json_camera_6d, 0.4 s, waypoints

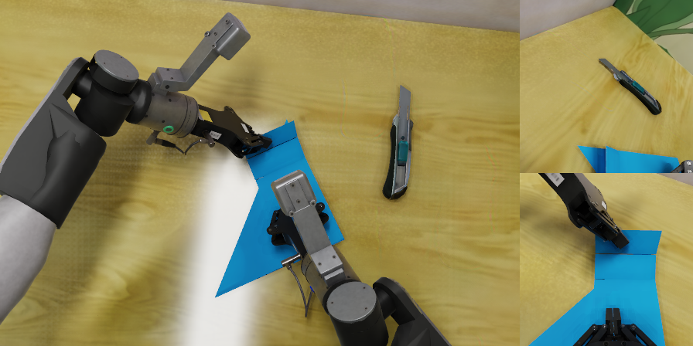R 36 44 988, -31 -49 81, 91 -40 10, 0. L 6 -47 984, 75 21 63, 36 66 -66, 0. Camera 981, 0 -25 -97
{"right": {"position": [0.036, 0.044, 0.988], "rotation": [-0.279, -0.772, -0.571, 0.910, -0.403, 0.100], "gripper": 0.000}, "left": {"position": [0.006, -0.047, 0.984], "rotation": [0.553, -0.722, -0.416, 0.364, 0.658, -0.659], "gripper": 0.000}}

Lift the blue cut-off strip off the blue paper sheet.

{"right": {"position": [0.037, 0.048, 0.992], "rotation": [-0.285, -0.780, -0.557, 0.909, -0.404, 0.101], "gripper": 0.000}, "left": {"position": [0.007, -0.050, 0.980], "rotation": [0.549, -0.719, -0.427, 0.359, 0.664, -0.656], "gripper": 0.000}}
